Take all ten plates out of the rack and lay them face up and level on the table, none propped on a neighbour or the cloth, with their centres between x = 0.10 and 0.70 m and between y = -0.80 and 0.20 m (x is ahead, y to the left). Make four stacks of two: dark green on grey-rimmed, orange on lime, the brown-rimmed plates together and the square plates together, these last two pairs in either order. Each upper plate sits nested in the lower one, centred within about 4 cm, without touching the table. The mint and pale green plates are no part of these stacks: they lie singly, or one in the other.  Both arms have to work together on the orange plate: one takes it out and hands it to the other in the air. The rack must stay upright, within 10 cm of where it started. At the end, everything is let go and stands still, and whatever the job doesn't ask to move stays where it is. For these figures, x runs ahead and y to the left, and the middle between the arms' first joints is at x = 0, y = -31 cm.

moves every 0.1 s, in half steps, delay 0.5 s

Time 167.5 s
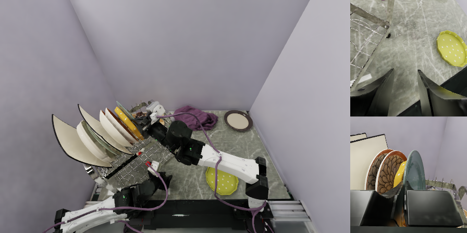C548 R457598334419470550553499585005 L488687313553530579584467456044

R499512508
R499512508
R501510507
R501510507
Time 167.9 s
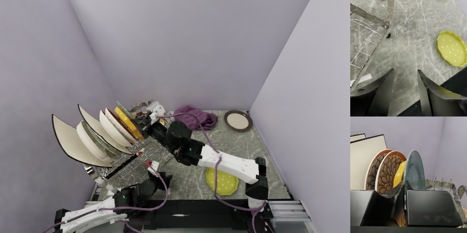C548 R457598334420469551554500584005 L488687313553530579584467456044

R500510506
R500510506
R500510506
R500510506
R500510506
R500510506
R516450494505500512496
R532392482511498528496
R544352475512498535496
R558316466517498544496
R564300458520496544496
R573286447521494545495
R578282437524492546495
R584276429526490549495
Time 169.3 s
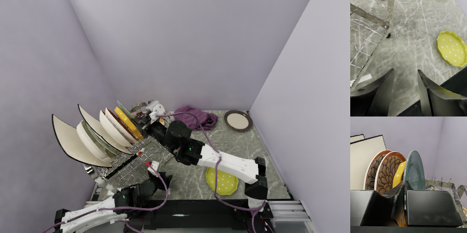C548 R457598335420471553555501583005 L488687313553530579584467456044

R583292431528488550495
R578310435526488549495
R567336437524486546495
R558348433522482544496
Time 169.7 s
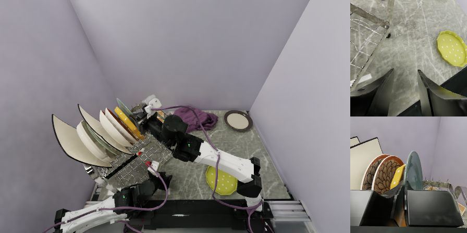C548 R456593337422474557558502581006 L488687313553530579584467456044

R555344429524478546496
R555338426524476548496
R554340431524478548496
R553348436522478547496
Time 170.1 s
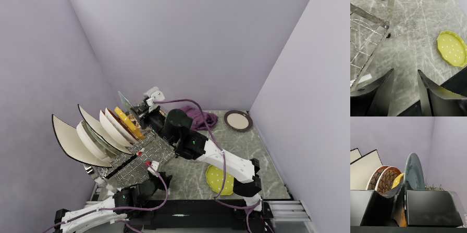C548 R460587337425472560562501578005 L488687313553530579584467456044

R548366442521480543496
R539390450517484538496
R529416464513488531496
R513450481508494522496
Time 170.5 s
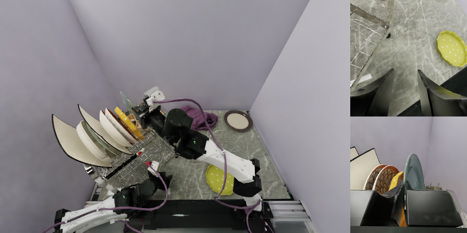C548 R461584337425471559562501578005 L488687313553530579584467456044

R497484497505498512496
R484508509
R479522510
R478526511
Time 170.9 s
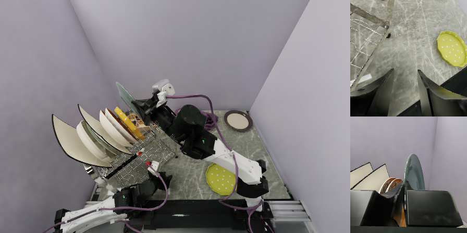C548 R467569330426457551556503583005 L488687313553530579584467456044

R476530513498500494496
R476530513498500494496
R476530513496500493496
R479530510496500493496
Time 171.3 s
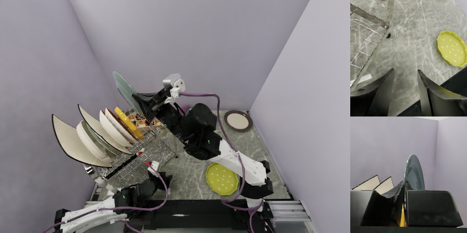C548 R469563328429449549554504584005 L488687313553530579584467456044

R485524507498500494496
R494512505
R504500502
R508492501
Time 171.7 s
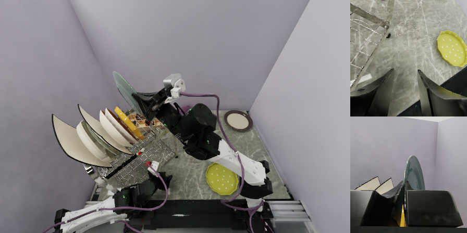C548 R468564328429449549554505584005 L488687313553530579584467456044

R509490498
R509492498
R507490496
R517488507506504498496
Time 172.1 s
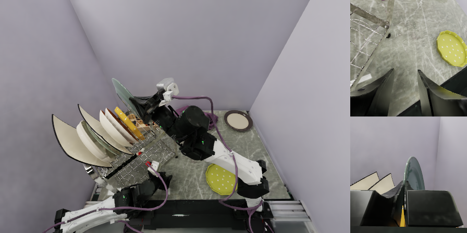C548 R465568329427452549554504584005 L488687313553530579584467456044

R523486514509506495496
R542482533519512489496
R560478551530518482496
R581482565534524475496
R599484571536526471496
R613494569536526468496
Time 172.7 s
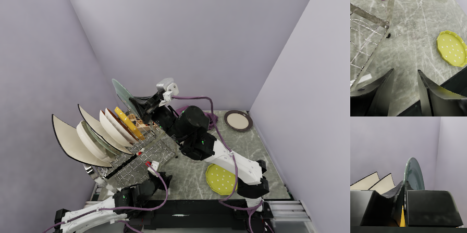C548 R465568330427452549554503584005 L488687313553530579584467456044

R619502563535524467496
R626524563531522465496
R627540564528522465496
R626560565525520465496
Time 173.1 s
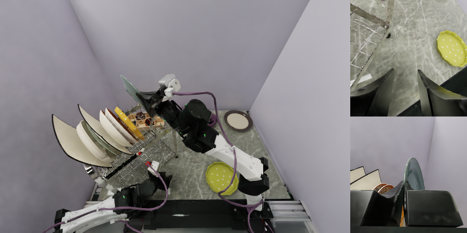C548 R471571342426456550560488579005 L488687313553530579584467456044

R624568567525520465496
R623572562525518468496
R622570558526518469496
R620568552528516471496
